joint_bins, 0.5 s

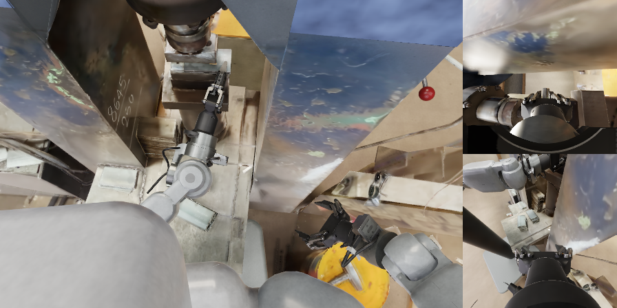R joints -7 -37 -80 128 43 4 -25, 188 -342 256, 40 43 -81, 73 -68 0, 89. L joints 48 -88 21 -89 89 30 -4, 548 -165 418, 89 -39 23, 23 -4 -97, 26. Camera 73 -137 1192, 31 -3 -95, -9 -100 0

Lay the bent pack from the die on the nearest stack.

128 128 128 128 128 128 128 255 128 128 128 128 127 128 127 0
